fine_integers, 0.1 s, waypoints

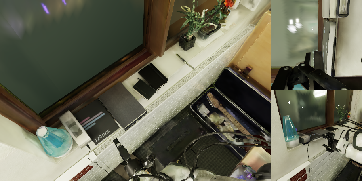R 631 274 18, 99 -11 0, -1 -2 -100, 88. Camera 410 350 944, 34 -30 -89, -67 -74 0
63122,27438,1780,-11773,12805,-13055,8761

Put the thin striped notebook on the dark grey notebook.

62615,28944,2548,-11714,12681,-12727,8762
